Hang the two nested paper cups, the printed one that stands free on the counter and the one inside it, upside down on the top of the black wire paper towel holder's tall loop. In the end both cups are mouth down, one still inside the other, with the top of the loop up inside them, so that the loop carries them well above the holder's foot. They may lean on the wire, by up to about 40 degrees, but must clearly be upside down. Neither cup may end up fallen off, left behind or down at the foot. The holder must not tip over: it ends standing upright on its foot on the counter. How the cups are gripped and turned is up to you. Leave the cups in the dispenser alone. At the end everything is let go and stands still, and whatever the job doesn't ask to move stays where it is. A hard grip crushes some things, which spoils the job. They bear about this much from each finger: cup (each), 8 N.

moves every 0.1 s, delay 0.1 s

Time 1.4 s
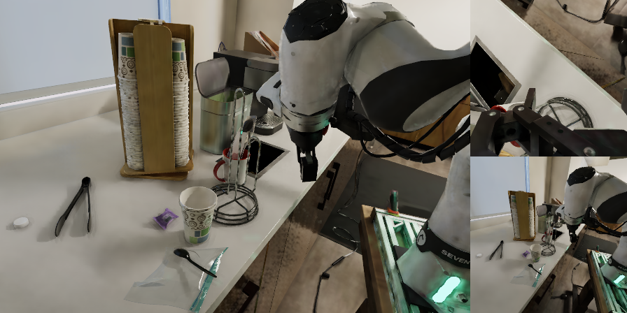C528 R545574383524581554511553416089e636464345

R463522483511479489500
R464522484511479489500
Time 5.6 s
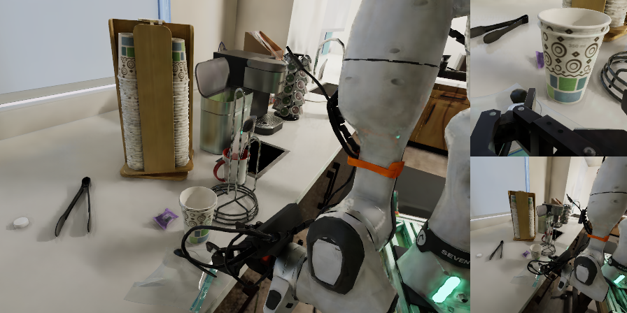C528 R502615366428526565567500574089e573483352

hold
hold
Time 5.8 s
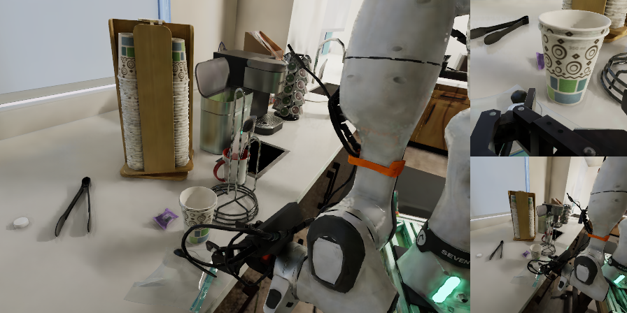C528 R502614366428526564567500575089e573483352

hold
hold
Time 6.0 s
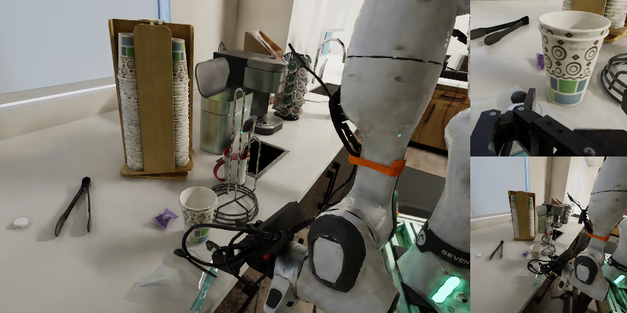C528 R502614366428526564567500575089e574482352

hold
R489503510
R478505520
R475506522
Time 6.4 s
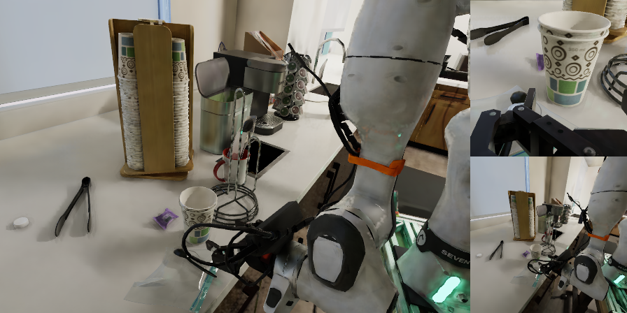C528 R502614367428526564566500575089e574482352

R470510527
R467514529
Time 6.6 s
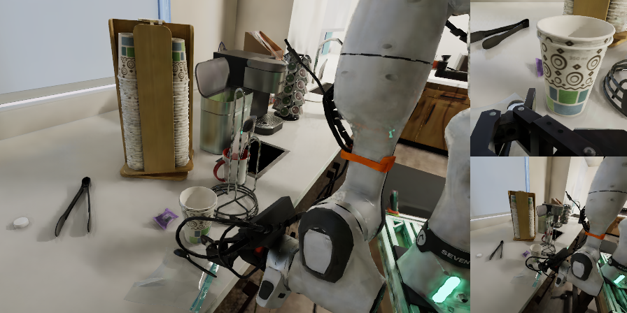C528 R498614370427525564566500575089e573483353

R470516526
R474519522
